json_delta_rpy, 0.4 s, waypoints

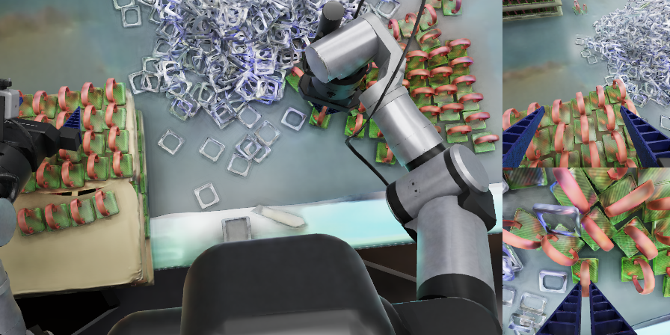R 433 -194 44, 0 0 -100, -40 -91 0, 12. L 441 318 225, 78 -23 -58, -27 -96 1, 103. Camera 131 -7 1104, 18 -2 -98, -11 -99 0

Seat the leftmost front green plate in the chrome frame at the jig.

{"right": {"position": {"x": 0.0, "y": 0.0, "z": 40.0}, "rotation": {"roll": -0.1, "pitch": 0.2, "yaw": 0.4}, "grip": 0.00}}
